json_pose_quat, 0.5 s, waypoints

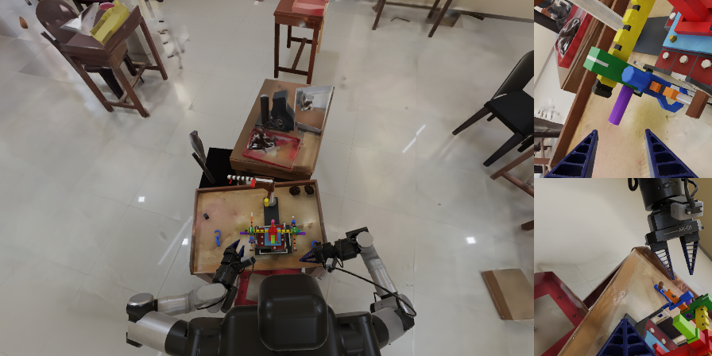R 281 -123 187, -19 95 -25, 71 31 63, 0. L 376 151 152, 84 -34 -42, -53 -41 -74, 40. Camera 51 19 1338, 50 -1 -87, -4 -100 -2
{"right": {"position": [0.281, -0.123, 0.187], "rotation": [0.308, -0.255, -0.750, -0.527], "gripper": 0.000}, "left": {"position": [0.376, 0.151, 0.152], "rotation": [0.150, -0.662, 0.520, -0.519], "gripper": 0.040}}

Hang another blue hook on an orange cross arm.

{"right": {"rotation": [0.307, -0.255, -0.750, -0.527]}, "left": {"position": [0.380, 0.209, 0.115], "rotation": [0.085, -0.767, 0.260, -0.580], "gripper": 0.041}}
